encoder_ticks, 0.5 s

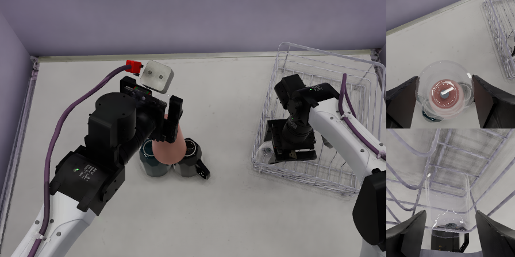R joints 16 119 98 -70 0 104, 379 -158 90, -1 0 -100, -100 -5 1, 62. L joints -27 79 77 -19 0 0, 385 106 328, 83 -43 -35, -46 -89 0, 64. Camera 34 55 929, 44 -1 -90, -3 -100 -1
2232,3403,3168,1253,2047,3226,62,1738,2949,2930,1834,2043,2049,64

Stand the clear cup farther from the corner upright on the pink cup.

2228,3406,3155,1274,2046,3211,61,1740,2945,2908,1851,2046,2048,23
